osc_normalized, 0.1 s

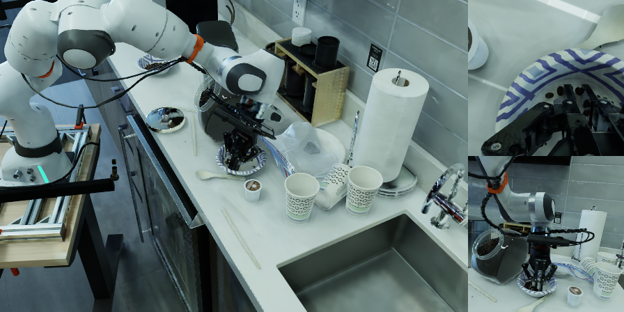R 574 -90 19, -32 -28 -91, -69 72 2, 15. Camera 506 -1091 921, 5 76 -65, 100 -6 0

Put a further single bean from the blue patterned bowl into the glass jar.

[0.000, 0.000, 0.000, 0.000, 0.000, 0.000, 0.68]
